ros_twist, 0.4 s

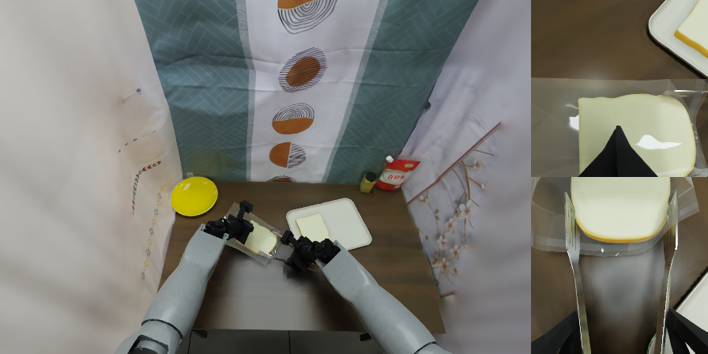R 498 -44 54, 29 45 -84, 84 -54 0, 68. L 598 108 84, 46 -51 -73, -62 -77 15, 0. Base. Camera 159 59 1003, 59 -1 -81, -1 -100 1

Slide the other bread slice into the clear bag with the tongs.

right_twist: {linear: {x: -0.072, y: -0.127, z: 0.088}, angular: {x: 0.01, y: 0.03, z: -0.05}}
right_gripper: {position: 0.055}
left_twist: {linear: {x: -0.001, y: 0.001, z: -0.003}, angular: {x: 0.01, y: 0.01, z: 0.00}}
left_gripper: {position: 0.000}
cmd_vel: {linear: {x: 0.000, y: 0.000}, angular: {z: 0.000}}
